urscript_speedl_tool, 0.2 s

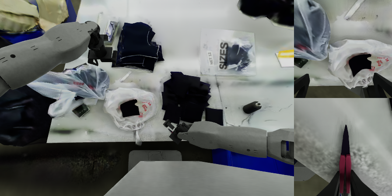R 175 941 103, 0 100 1, 69 0 72, 14. L -219 642 436, 1 100 1, 100 -1 -1, 90. Base. Head 0 69. Camera 955, -1 93 36, 100 1 0

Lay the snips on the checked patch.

speedl(in_tool([-0.049, -0.050, -0.106, 0.11, -0.01, -0.42]), a=5) # right
rq_move(225) # right
speedl(in_tool([0.000, 0.000, 0.000, 0.00, 0.00, 0.00]), a=5) # left
rq_move(2) # left
set_base([0.000, 0.000, 0.00])
set_head([0.00, 0.00])
